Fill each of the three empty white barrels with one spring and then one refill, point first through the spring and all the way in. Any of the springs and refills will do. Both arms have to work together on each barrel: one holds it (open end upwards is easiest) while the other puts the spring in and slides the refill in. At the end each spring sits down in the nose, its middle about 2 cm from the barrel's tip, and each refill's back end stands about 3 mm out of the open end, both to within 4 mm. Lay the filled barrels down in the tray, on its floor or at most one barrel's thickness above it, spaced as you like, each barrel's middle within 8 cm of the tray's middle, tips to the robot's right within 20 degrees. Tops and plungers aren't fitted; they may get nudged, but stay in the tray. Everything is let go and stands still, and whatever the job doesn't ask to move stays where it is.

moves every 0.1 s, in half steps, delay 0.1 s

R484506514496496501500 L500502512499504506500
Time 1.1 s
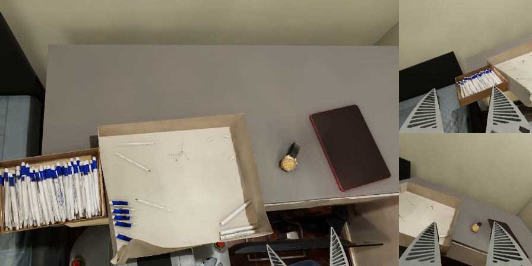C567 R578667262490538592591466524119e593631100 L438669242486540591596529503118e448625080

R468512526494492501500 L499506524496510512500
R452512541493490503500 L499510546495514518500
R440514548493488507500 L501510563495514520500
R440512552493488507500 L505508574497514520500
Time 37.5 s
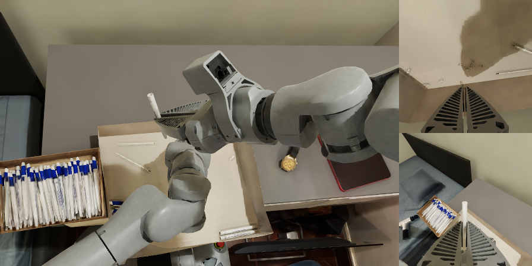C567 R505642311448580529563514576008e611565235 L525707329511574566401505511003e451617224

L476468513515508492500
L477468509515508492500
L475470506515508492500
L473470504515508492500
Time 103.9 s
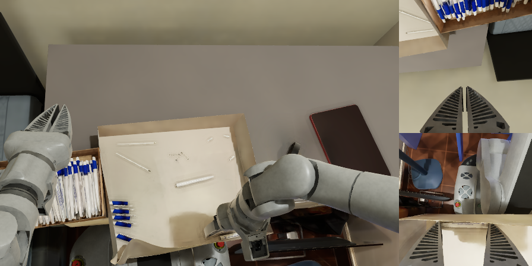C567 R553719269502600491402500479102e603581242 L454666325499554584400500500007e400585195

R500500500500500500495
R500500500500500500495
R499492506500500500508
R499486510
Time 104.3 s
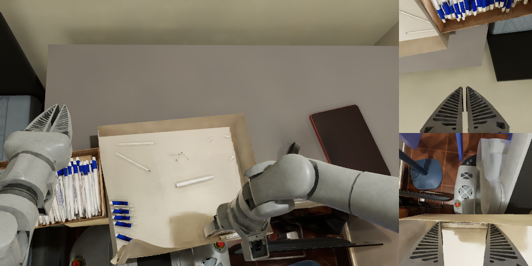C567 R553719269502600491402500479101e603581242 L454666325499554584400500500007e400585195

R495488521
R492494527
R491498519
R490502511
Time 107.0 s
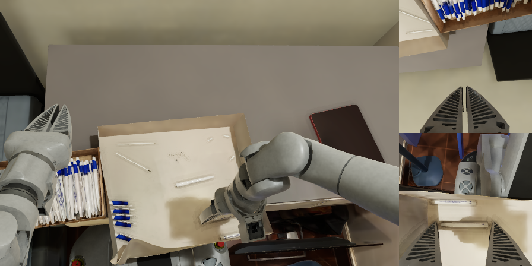C567 R552718278502600491402500479116e599585244 L454666325499554584400500500007e400585195

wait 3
R500494500
R500486500
R500474500
R500466500
R500468500500500500460
R502474500500500500460
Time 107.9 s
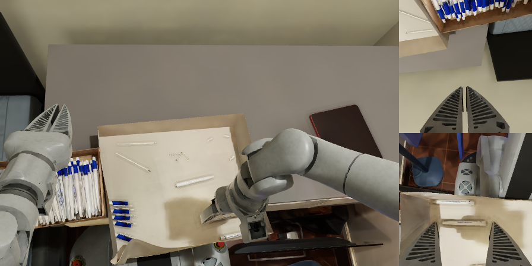C567 R551714278502600491402500479099e599582243 L454666325499554584400500500007e400585195

R502474502498508498460
R502470502494516497460
R503474507489524494460
R505480507483530491474
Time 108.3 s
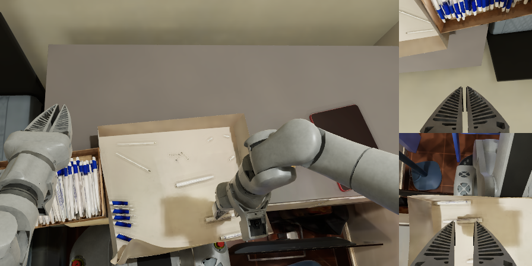C567 R551708278502599487401500489025e598582244 L454666325499554584400500500007e400585195

R506490503482532487491
R506498501484534486500
R506502499490534484500
R508504499494536485500
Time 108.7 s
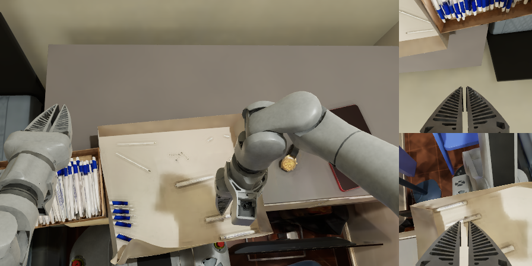C567 R550706278505597475401508513016e592585246 L454666325499554584400500500007e400585195

R508504501500536484500
R510504501505536482500
R508498499509536481500
R508496499513534482500
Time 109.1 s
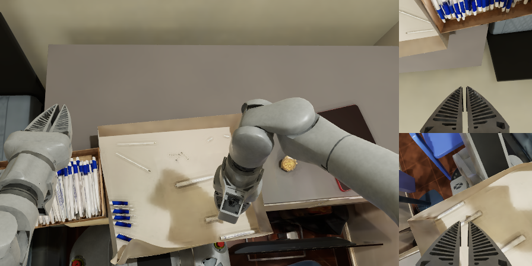C567 R551707278509596475409518538016e591583246 L454666325499554584400500500007e400585195

R508496501516534484500
R508496501518534484500
R508494501520532485500
R508494501522532485500
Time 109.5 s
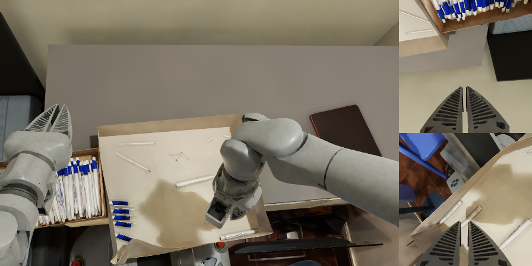C567 R551707278514598484423521560016e590574245 L454666325499554584400500500007e400585195

R510496501522532485500
R512498502522532485500
R510498501522532487500
R506496501522532487500
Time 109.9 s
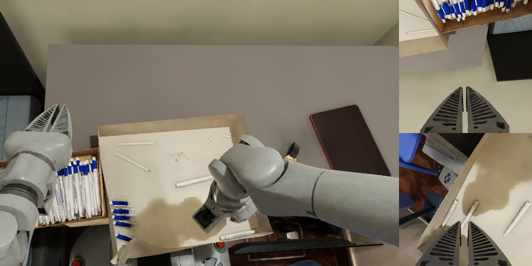C567 R552707278521598495441517579016e586569245 L454666325499554584400500500007e400585195

R508498501522532487500
R508502499522532487500
R510508497520532487500
R511512496518532486500
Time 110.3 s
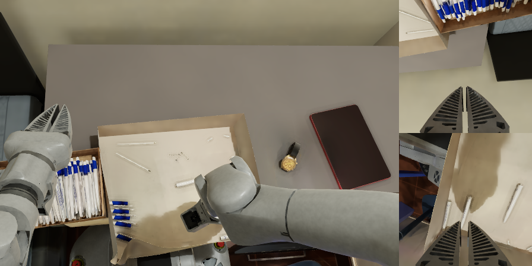C567 R553708278528596505461507592016e580570245 L454666325499554584400500500007e400585195

R508516497514526488500
R508516497509518491500
R507514495507514493500e489536504
R505510495503510496500e493524503
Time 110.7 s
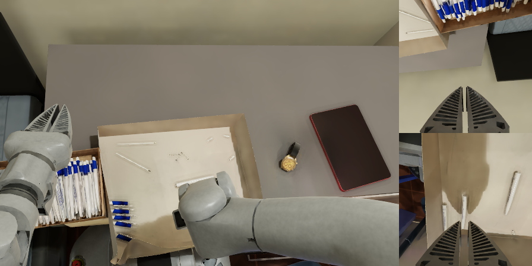C567 R553710279535593508475501597016e575575247 L454666325499554584400500500007e400585195

R509510495500506498500
R508510499500504498500
R508512497501504496500
R508512497503506496500
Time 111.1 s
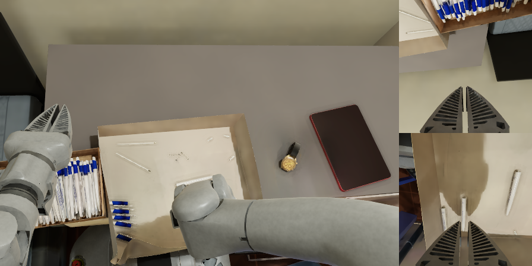C567 R553712279536593508478500597016e574579247 L454666325499554584400500500007e400585195

R507506497
R505502497
R505500497
R503500496
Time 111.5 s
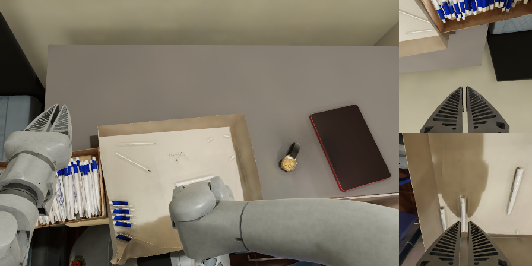C567 R553713279536593508479499598016e574580247 L454666325499554584400500500007e400585195

R503500496
hold
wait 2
R502506500
R502512498500504500500
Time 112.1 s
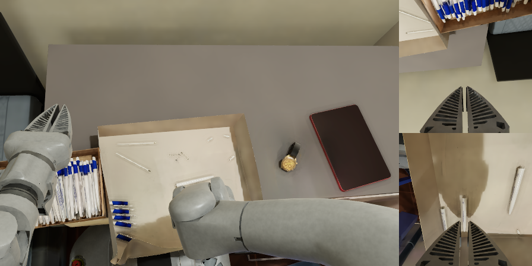C567 R554713278537593508480500598016e574581247 L454666325499554584400500500007e400585195

R502516500
R500516500
R500514500
R500512500
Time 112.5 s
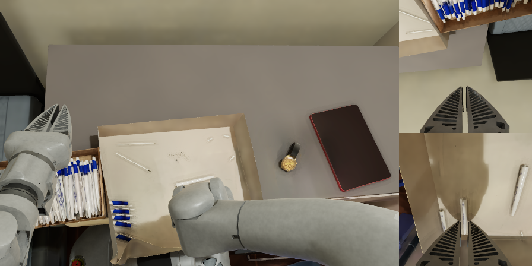C567 R554716278537593507482500598016e573583247 L454666325499554584400500500007e400585195

R500510502
R500508502e490494499
R500506502e490492499
R499500506
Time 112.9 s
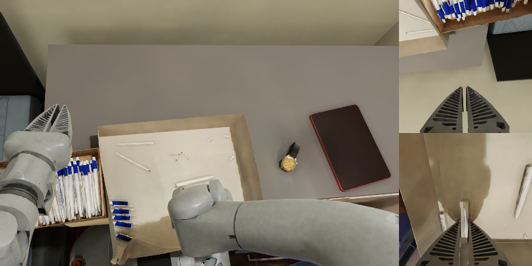C567 R554718277537593507482500598016e572584247 L454666325499554584400500500007e400585195

R501500506
R501500504
R501502504500500500495
R502502502500500500495
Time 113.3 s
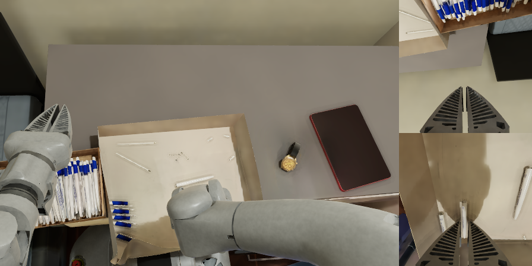C567 R554718278537593507481500598014e572583247 L454666325499554584400500500007e400585195

R502502500500500500495
hold
R502504498498498500495
R502504498498498500495
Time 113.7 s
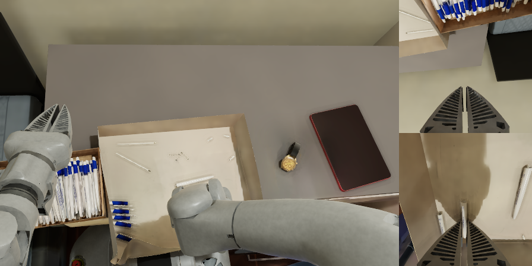C567 R554718278537593507481500598009e572583247 L454666325499554584400500500007e400585195

R502502498500500500495
R502502498500500500495
R502498498500500500495
R500492498500500500507
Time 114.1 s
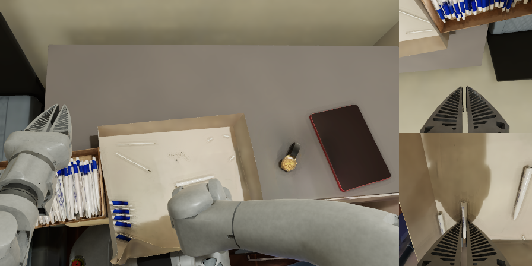C567 R554718278537593507481500598008e572583247 L454666325499554584400500500007e400585195

R500484498
R502474502
R502480502
R500490502
